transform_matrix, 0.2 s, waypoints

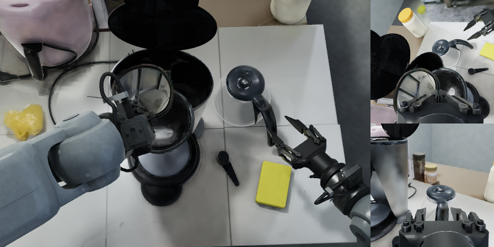R 506 -224 168, 78 49 -38, 55 -84 3, 53. L 450 51 389, 50 -29 -82, -85 -33 -41, 3. Camera 121 4 1244, 35 -1 -94, -3 -100 0
right matrix: 0.302 0.546 0.782 0.506 0.233 -0.837 0.494 -0.224 0.924 0.033 -0.380 0.168; gripper: 0.053
left matrix: 0.148 -0.853 0.500 0.450 -0.900 -0.326 -0.289 0.051 0.410 -0.407 -0.816 0.389; gripper: 0.003

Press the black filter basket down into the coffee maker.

right matrix: 0.318 0.524 0.790 0.505 0.218 -0.852 0.476 -0.229 0.923 0.021 -0.385 0.159; gripper: 0.054
left matrix: 0.162 -0.847 0.507 0.444 -0.894 -0.343 -0.288 0.039 0.418 -0.406 -0.812 0.384; gripper: 0.000
